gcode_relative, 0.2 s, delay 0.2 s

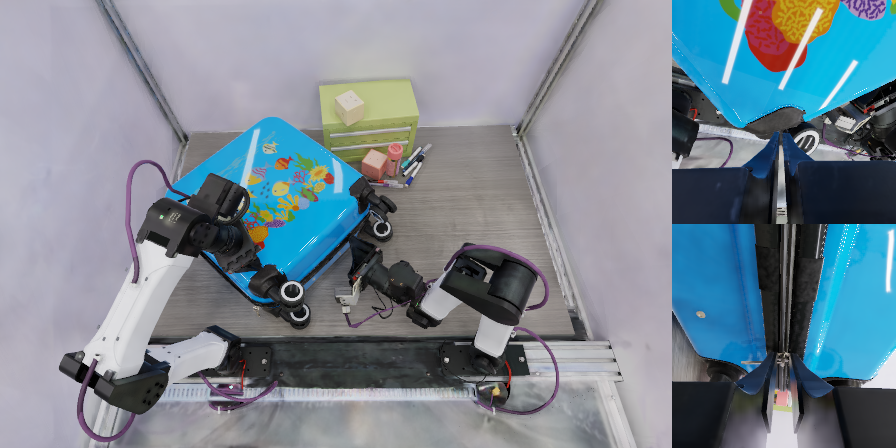R 265 1 116, 63 77 -11, 6 9 99, 12. L 152 200 262, 30 -14 -94, 44 -86 27, 0. Camera -154 9 951, 50 3 -87, 0 -100 -4

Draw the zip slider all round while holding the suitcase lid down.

T1 G91 G1 X0.0 Y0.0 Z0.0 A0.0 B0.0 C0.0 S0.0
T2 G91 G1 X24.1 Y14.8 Z2.7 A2.5 B-0.7 C-3.5 S0.0
